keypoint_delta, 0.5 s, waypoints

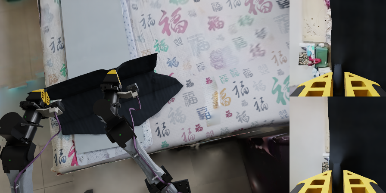R -114 738 256, 6 12 99, 7 99 -12, 9. L -385 748 182, 8 35 93, 17 92 -36, 9. Camera 1200, 1 98 22, 100 -1 0

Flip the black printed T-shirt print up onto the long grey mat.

R531452421521502498519485501 L523454434520456514527469502
